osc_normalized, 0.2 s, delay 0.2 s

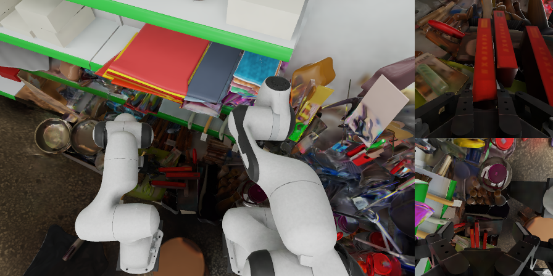R 329 -234 642, -2 1 -100, -100 0 2, 85. L 393 223 70, 5 -82 -58, -100 -6 0, 22. Camera -116 -45 1492, 46 0 -89, 2 -100 1

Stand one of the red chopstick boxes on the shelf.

[0.000, 0.000, 0.000, 0.000, 0.000, 0.000, -1.00, 0.006, 0.005, 0.211, 0.000, 0.000, 0.000, 1.00]
